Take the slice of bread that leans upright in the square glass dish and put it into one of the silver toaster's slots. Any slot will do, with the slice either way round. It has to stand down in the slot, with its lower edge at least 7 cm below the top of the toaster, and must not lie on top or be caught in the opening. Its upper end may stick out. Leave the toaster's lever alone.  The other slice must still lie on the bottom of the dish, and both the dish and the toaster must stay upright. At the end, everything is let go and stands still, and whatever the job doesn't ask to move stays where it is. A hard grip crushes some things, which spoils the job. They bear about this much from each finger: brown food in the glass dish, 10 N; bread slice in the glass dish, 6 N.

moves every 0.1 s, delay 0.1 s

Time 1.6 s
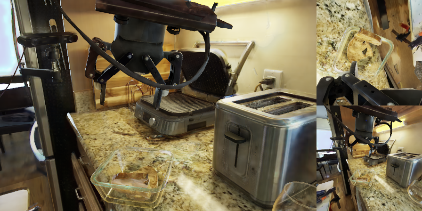C518 R490531340481598511407486467088e401433279

R506522501516454493500
R507522501515454493500
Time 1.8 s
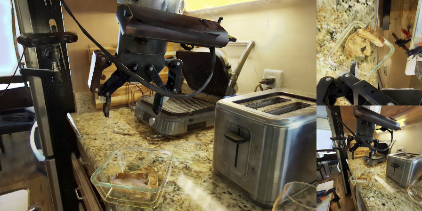C518 R491535340481597515416492446088e404433276

R508523502515454493500
R508522502513459494500
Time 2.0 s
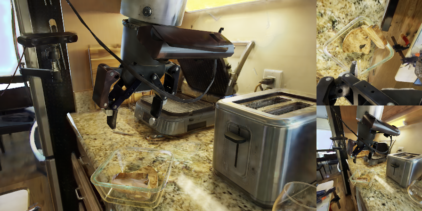C518 R492538340480596519431500427088e406433274

R509521502511463494500
R509518501508471495500
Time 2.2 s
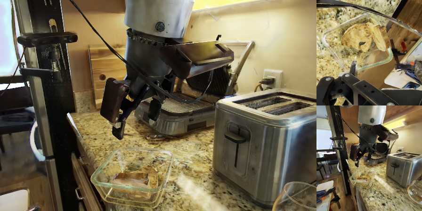C518 R492541341478595522447507416088e409434273

R508515501506476496500
R507511500503483496500
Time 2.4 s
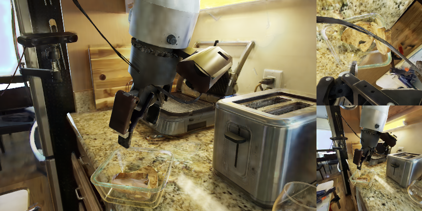C518 R493543341476594523458512410088e411434273

R506507500502488497500
R506503500500493498500
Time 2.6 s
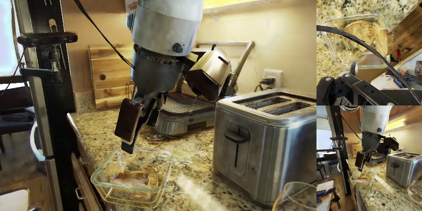C518 R493545341476594523465514408088e413434273

R505502500500496498500
R506501500499497498500
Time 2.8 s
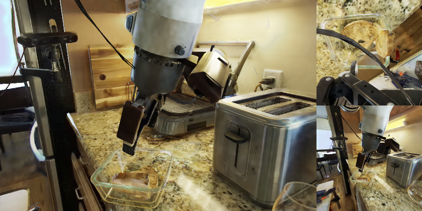C518 R493545341476594523466514407088e413433273

R506501499499498498500
R505500499
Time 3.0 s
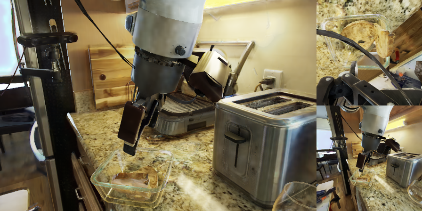C518 R493545341476594523467515407088e413434273

R504500499
R503500500
